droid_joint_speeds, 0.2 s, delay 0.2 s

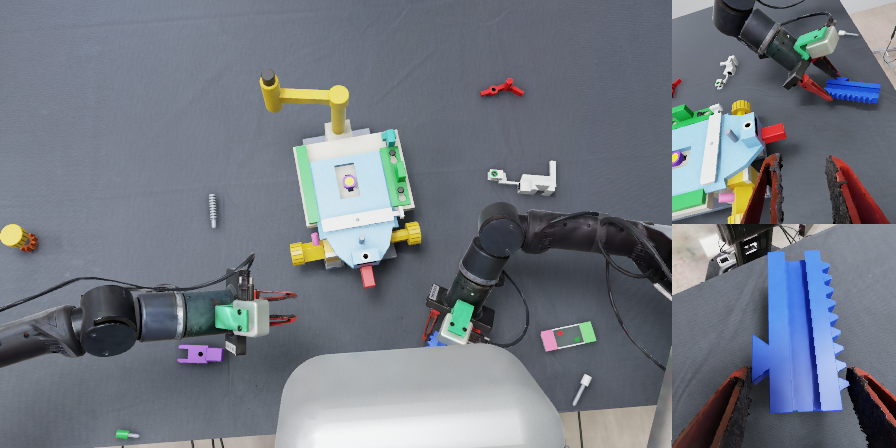R joints 10 140 -68 14 -74 -84, 221 -140 44, -62 34 -70, 51 86 -3, 49. L joints -19 114 -39 -3 23 46, 276 103 227, 3 -90 -44, -96 10 -26, 27. Camera 169 47 1035, 26 -3 -97, -10 -99 0

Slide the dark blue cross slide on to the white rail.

[0.00, 0.00, 0.00, 0.00, 0.00, 0.00, 0.93, -0.01, 0.00, 0.01, 0.02, 0.00, -0.03, 0.74]
